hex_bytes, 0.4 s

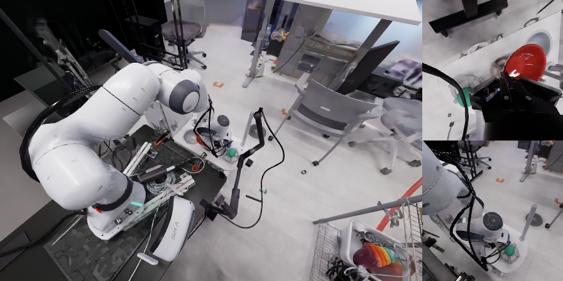R 19 938 609, -14 97 20, -55 -25 80, 7. Camera 1035, 1 83 56, 100 -1 0

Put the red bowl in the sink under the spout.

7FD8067FE800800800FFF
